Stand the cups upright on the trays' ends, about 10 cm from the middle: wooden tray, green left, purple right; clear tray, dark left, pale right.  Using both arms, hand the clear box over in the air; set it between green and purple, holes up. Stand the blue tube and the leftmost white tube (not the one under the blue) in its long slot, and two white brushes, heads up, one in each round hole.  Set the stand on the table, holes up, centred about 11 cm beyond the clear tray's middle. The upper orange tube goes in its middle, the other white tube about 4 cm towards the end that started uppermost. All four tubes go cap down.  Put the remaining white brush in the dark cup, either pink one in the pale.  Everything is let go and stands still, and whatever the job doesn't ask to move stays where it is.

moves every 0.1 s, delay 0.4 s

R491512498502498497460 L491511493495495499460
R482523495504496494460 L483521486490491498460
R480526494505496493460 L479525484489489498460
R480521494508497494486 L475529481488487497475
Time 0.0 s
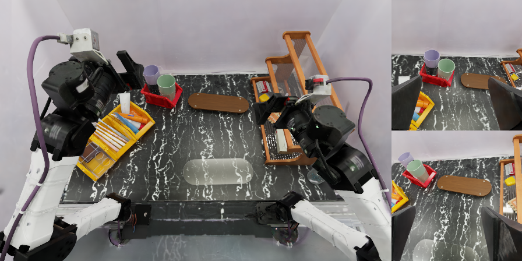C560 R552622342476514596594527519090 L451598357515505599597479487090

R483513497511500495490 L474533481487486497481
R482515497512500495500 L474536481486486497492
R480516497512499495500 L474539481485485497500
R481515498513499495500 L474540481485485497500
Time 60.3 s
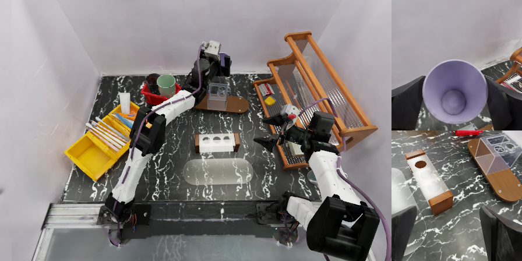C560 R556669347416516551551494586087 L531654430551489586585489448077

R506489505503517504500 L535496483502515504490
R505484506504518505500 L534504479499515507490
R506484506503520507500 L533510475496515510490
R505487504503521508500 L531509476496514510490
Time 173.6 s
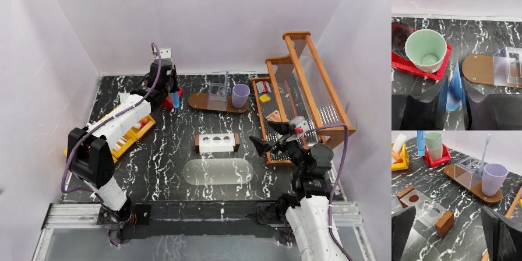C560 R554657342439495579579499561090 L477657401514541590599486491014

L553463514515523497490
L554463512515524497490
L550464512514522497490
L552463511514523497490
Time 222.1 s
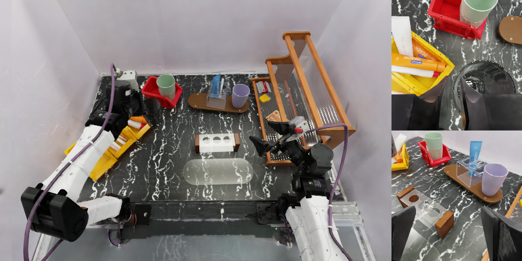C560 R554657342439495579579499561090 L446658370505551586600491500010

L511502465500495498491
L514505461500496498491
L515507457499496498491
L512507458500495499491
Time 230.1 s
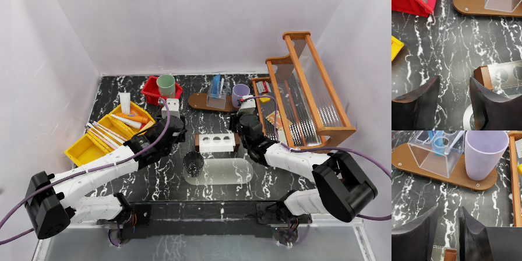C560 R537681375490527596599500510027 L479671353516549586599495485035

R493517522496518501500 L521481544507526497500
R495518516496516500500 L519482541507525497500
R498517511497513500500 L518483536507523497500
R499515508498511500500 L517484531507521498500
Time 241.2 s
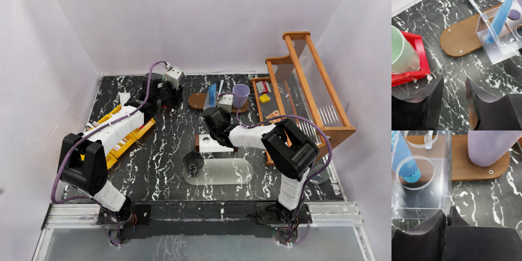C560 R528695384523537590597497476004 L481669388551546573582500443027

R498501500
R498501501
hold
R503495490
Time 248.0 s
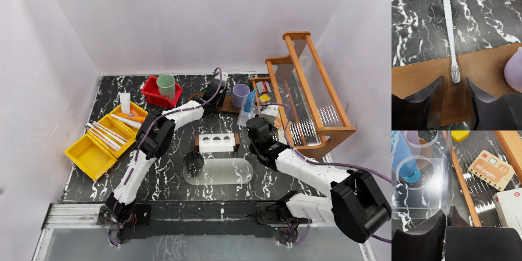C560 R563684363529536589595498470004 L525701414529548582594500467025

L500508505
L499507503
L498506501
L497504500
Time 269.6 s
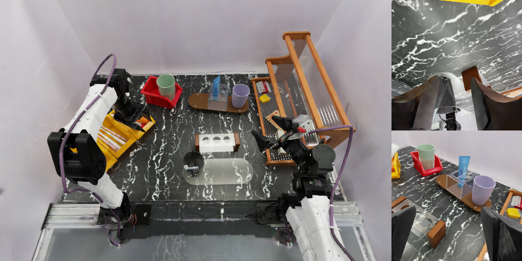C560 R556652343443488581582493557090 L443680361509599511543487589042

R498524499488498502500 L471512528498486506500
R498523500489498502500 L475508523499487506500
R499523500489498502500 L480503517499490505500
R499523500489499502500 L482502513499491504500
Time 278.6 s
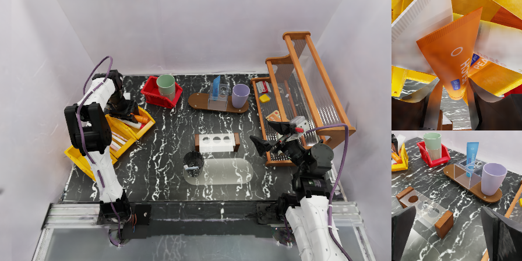C560 R554657342440495580580500560090 L425701382500600503515497599029

L501499500
L500500499
L500492499
L500484499
L500476499
L500469501
L501461500
L501457498
L510456493503504503490
L520457488505507506490
L533466481507511509490
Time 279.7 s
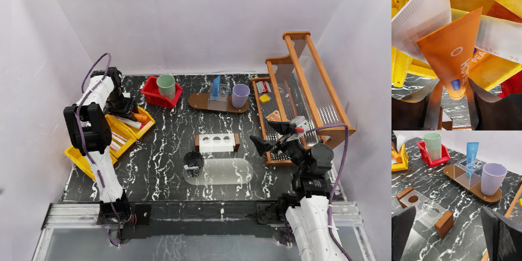C560 R554657342440495580580500560090 L425696382500600503515497599029

L542467479511514513490
L534473483511511511490
L530476490514511513490
L527479496517509514490
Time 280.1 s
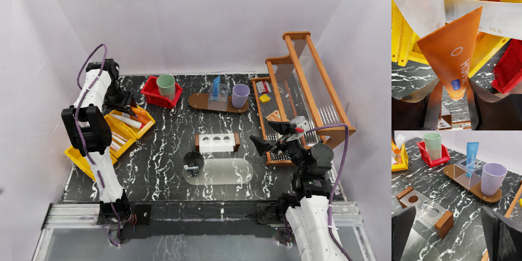C560 R554657342440495580580500560090 L428687382498600508519493598029

L520485498515507513490
L528480497517509513490
L531476499519509513490
L523479500517506512490
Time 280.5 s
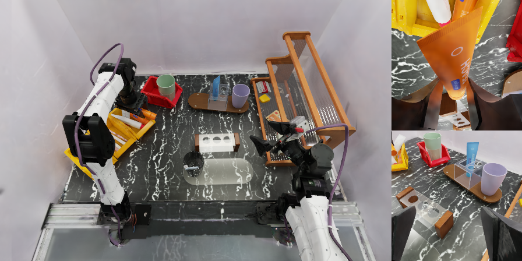C560 R554657342440495580580500560090 L440681375490598516534489593029

L528478499518508512490
L528478499519508512490
L521481500517506511490
L527479499519507512490
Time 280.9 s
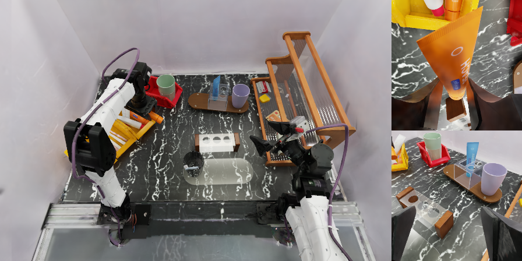C560 R554657342440495580580500560090 L451679371483595528548484586029

L529477499521508512490
L522479501519505511490
L527478499520507511490
L528476500521507511490
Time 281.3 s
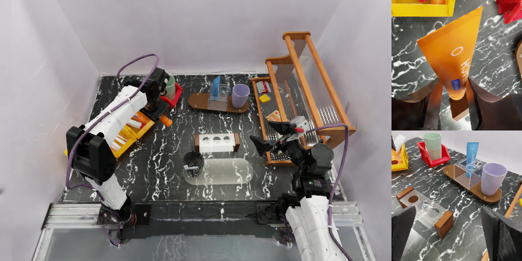C560 R554657342440495580580500560090 L462677368478588541561480577029

L521478501519505510490
L527478499520507510490
L529477499522508511490
L522479501520505509490
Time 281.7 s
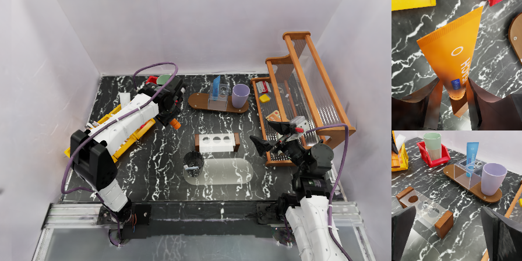C560 R554657342440495580580500560090 L472675365475581553572479566029

L528478498521507510490
L530478499522508511490
L522480501519506510490
L528483499519508512490
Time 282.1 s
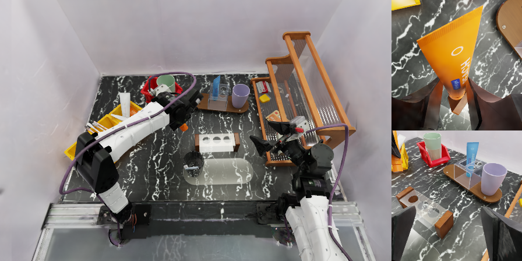C560 R554657342440495580580500560090 L481674362475572564580478556029

L531486498520509514490
L524489501518507512490
L530489497519509513490
L532486497520509513490
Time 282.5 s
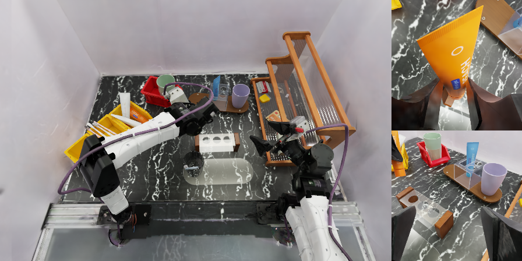C560 R554657342440495580580500560090 L491670359478562575587477544029

L526485500518507511490
L532486497519508512490
L533486496520509512490
L527485498518506510490
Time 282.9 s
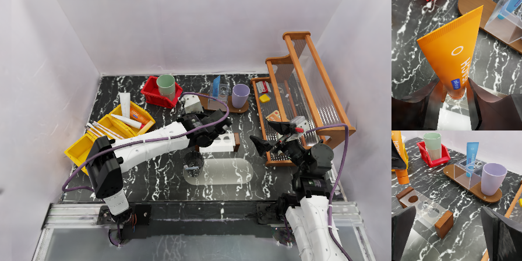C560 R554657342440495580580500560090 L499671356481550584593482531029

L528486495518506510490
L525485497517505508490
L521486498516504508490
L517492498513502506490
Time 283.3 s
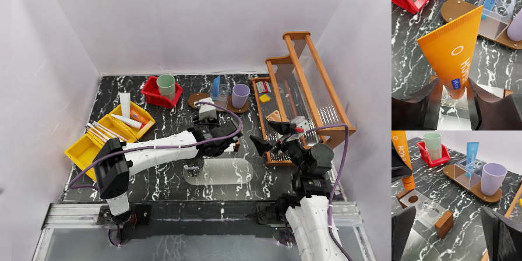C560 R554657342440495580580500560090 L510671354488538592598490517029

L512496500511500503490
L507499501509498501490
L504500500508498501490
L504498499507498500490
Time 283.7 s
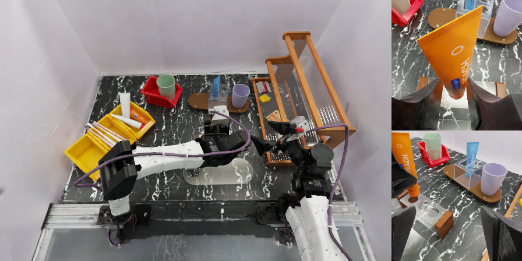C560 R554657342440495580580500560090 L517671352494528596600497508029

L503498499507498499490
L502498499506498499490
L502500499506497499490
L502498499505497499490
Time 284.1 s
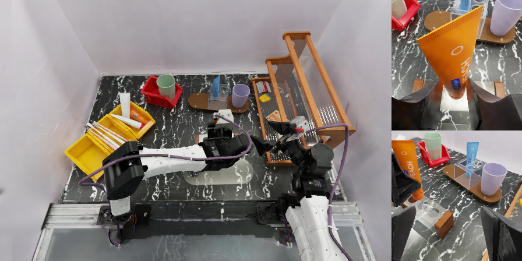C560 R554657342440495580580500560090 L518674352494526597600499506029

L502496499505497499490
L501494498505497499490
L500493498505497499490
L500493498505497499490
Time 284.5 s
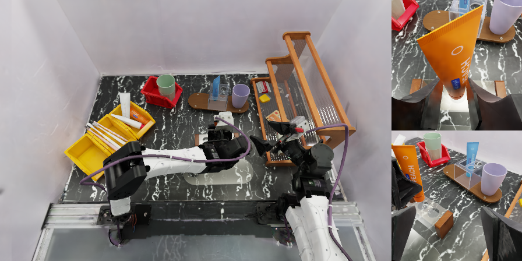C560 R554657342440495580580500560090 L519676353494525597600499506029

L500493498505497499490
L500493498505497499490
L500493498505497500490
L500493498504497500490
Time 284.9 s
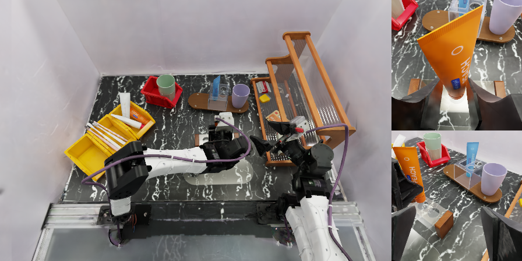C560 R554657342440495580580500560090 L519676353494524597600498506029

L500493498504497500490
L500493498504497500490
L500493498504497500490
L500493498504497500490
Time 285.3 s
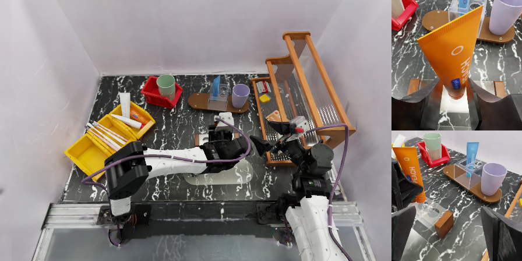C560 R554657342440495580580500560090 L519676353494524597600498506029

L500493498504497500490
L500493498504498499490
L500493499503498499490
L501493501502499498490
L501495501
L501495501
L501495501
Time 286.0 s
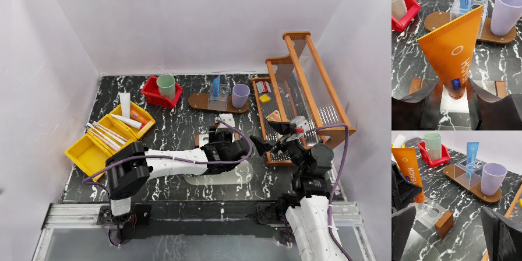C560 R554657342440495580580500560090 L518675352493522597600499508029

L501495501
L501495501
L501495501
L501495501
L501496501
L501496501
L500496501
L500497501
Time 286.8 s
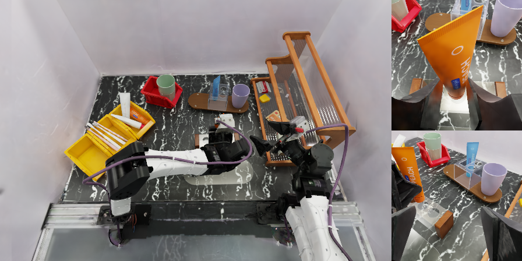C560 R554657342440495580580500560090 L519675352492521597600499508029

L500497500
L500502500
L500508500
L500513500
L500519499
L499521499
L499520499
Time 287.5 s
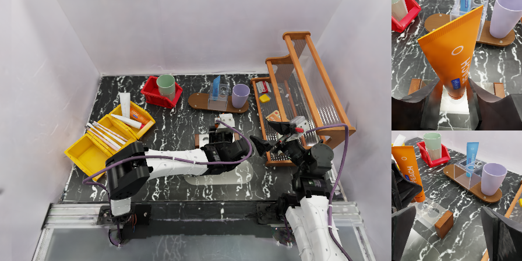C560 R554657342440495580580500560090 L519675352493521598600497508029

L499516499
L500513499
L500513499
L499514499
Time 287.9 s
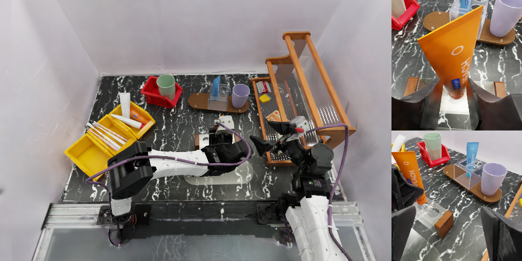C560 R554657342440495580580500560090 L519679352492521598600497508029

L499515499
L499514499
L499514499
L498514499
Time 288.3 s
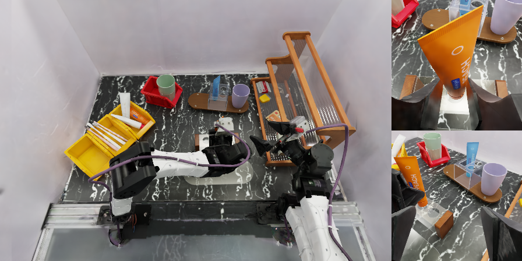C560 R554657342440495580580500560090 L519681352492520598600496508029

L498512498
L498512498
L498512499499501503490
L499512499499501503490
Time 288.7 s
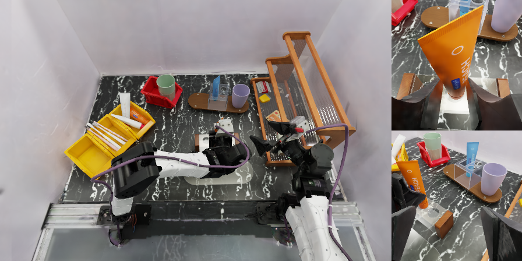C560 R554657342440495580580500560090 L519682352492520598600496509029

L499512499498501503490
L499512498498501503490
L498512498498501503490
L498512498498501503490
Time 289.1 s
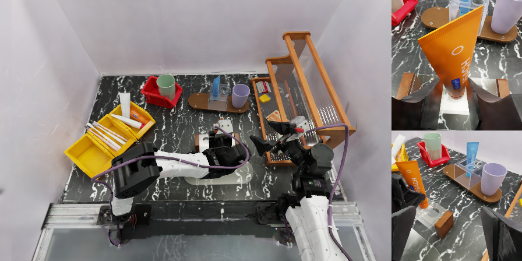C560 R554657342440495580580500560090 L519682352492519598599495509029

L498512498498501503490
L498512498498501503490
L498512498498501503490
L498511498498501503490
L498511499498501503490
L498511499498501504490
L498511499497501504490
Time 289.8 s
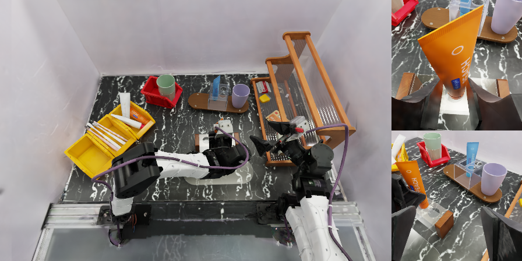C560 R554657342440495580580500560090 L519682352492519598599495509029

L499509499498501503490
L500504499
hold
hold
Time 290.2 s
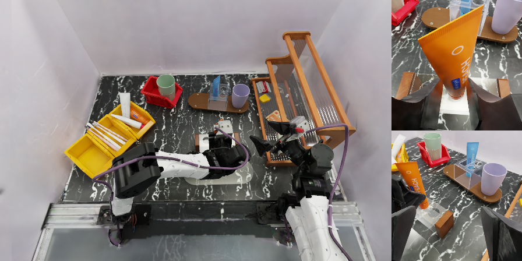C560 R554657342440495580580500560090 L519685352491519598599497510029

hold
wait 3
L501498500
L501497500
L501496500
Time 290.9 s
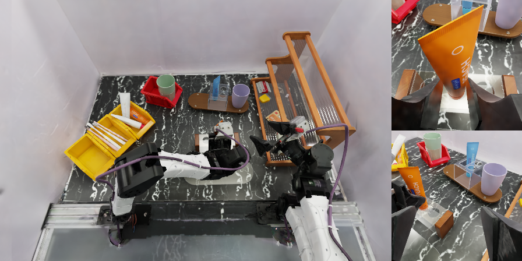C560 R554657342440495580580500560090 L518686352491520598600498509029

L500496500
L500499500
L500502500
L500505500
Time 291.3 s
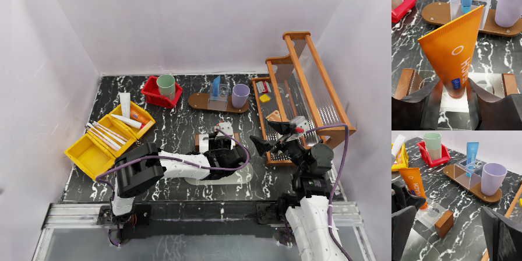C560 R554657342440495580580500560090 L519686352492520598600499509029

L501507501
L501509501
L502510501
L502511501
L502511501
L503507501
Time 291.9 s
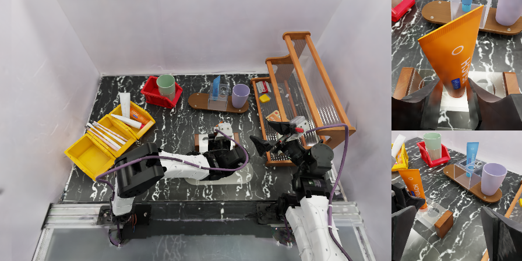C560 R554657342440495580580500560090 L518688352492520598600499509029

L503504502
L503503502
L503502501
L503501501500500499514
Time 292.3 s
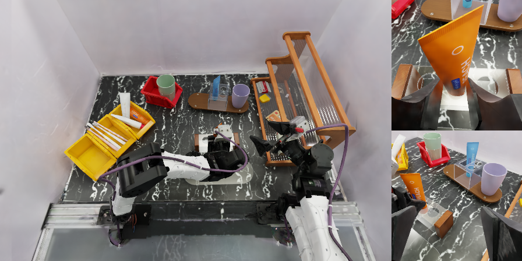C560 R554657342440495580580500560090 L518690352492520598600499509029

L502501501500500499511
L502501501500500499511
L502501501
L502501501
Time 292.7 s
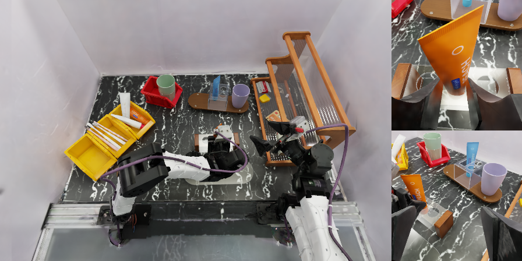C560 R554657342440495580580500560090 L518691352492520598600499509029

L502501501
L502501501
L502501501
L503489492
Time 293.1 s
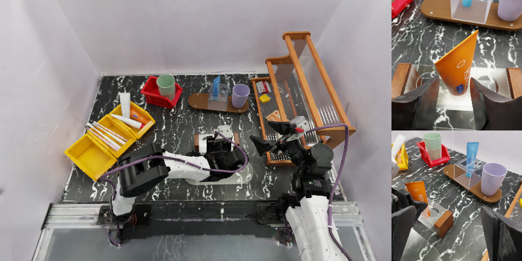C560 R554657342440495580580500560090 L518691352492521598600499509039

L504477483
L504466475
L503456472
L497450474502498498500
L492450477502496499500
L488447481504495497500
L485443484506495494500
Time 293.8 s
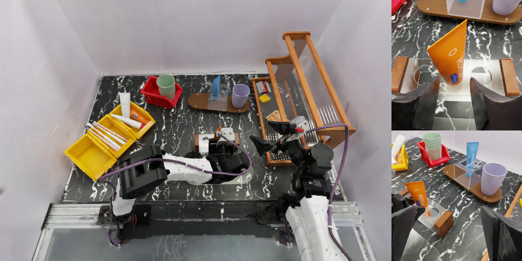C560 R554657342440495580580500560090 L522688345495523597600499505039

L480436491509494488500
L477427498512493482500
L473424507513491477500
L469427511513490475500
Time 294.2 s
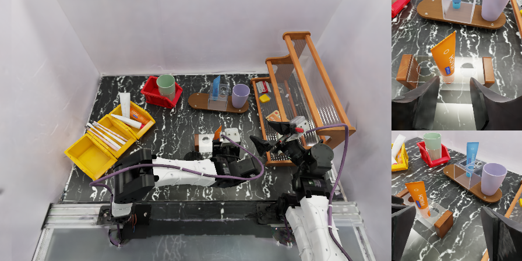C560 R554657342440495580580500560090 L523676339496523597600495506039

L461445516509487477500
L454462520504485480500
L460478519501487486500
L457486518499487489500
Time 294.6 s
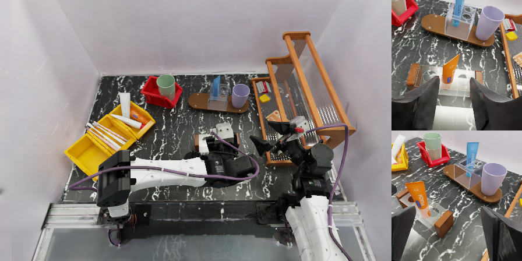C560 R554657342440495580580500560090 L518656338495515599596472509039

L454488516497488489500
L452488516495488488500
L450489517493488488500
L450493517492488488500
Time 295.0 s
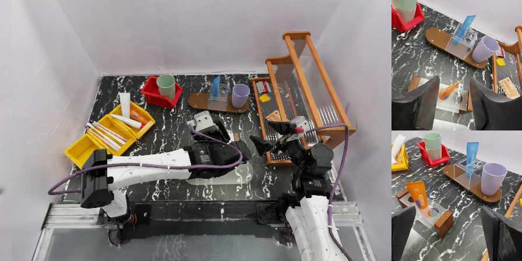C560 R554657342440495580580500560090 L509651344486515598589459519039

L450498516491488489500
L462498510493491492500
L463502509492492493500
L462505510491492493500
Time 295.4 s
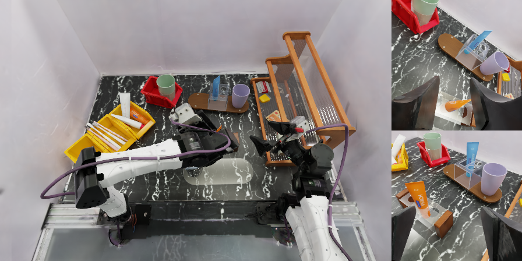C560 R554657342440495580580500560090 L494650351475524594580450534039

L455507513489491492500
L460506510491492494500
L462508508491493495500
L463510508490493494500
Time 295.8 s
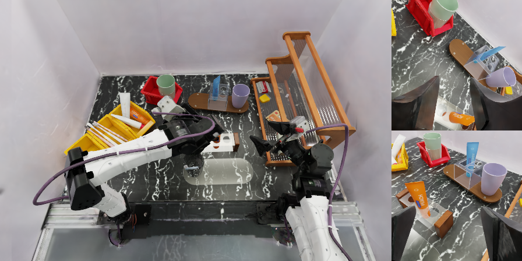C560 R554657342440495580580500560090 L484651355468533589571446545039

L457513511488491494500
L463509509490493495500
L465509507490494495500
L465509507489494494500
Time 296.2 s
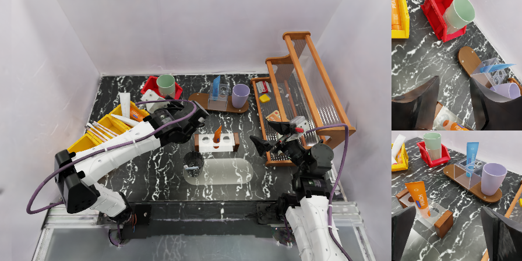C560 R554657342440495580580500560090 L475652359464541584564445554039

L458511510488493494500
L466508506490494496500
L469508505490496496500
L470509506489496495500
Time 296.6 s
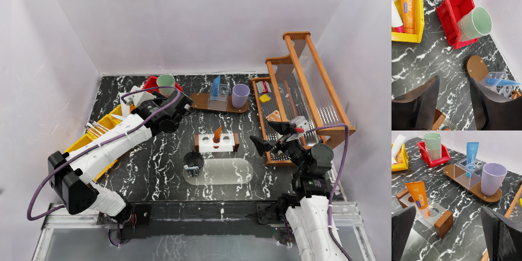C560 R554657342440495580580500560090 L464655364459550576553445564039

L464511510487494494500
L458514514485492494500
L463518513484493494500
L467520511484495494500
